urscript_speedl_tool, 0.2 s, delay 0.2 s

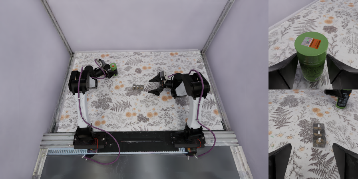R 105 888 546, -100 1 7, 7 0 100, 86. L -166 899 713, 86 -4 51, 51 1 -86, 59. Camera 966, -1 86 51, 100 1 0

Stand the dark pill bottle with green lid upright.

speedl(in_tool([0.000, 0.000, 0.000, 0.00, 0.00, 0.00]), a=5) # right
rq_move(0) # right
speedl(in_tool([0.003, -0.002, 0.002, 0.01, 0.02, 0.05]), a=5) # left
rq_move(14) # left
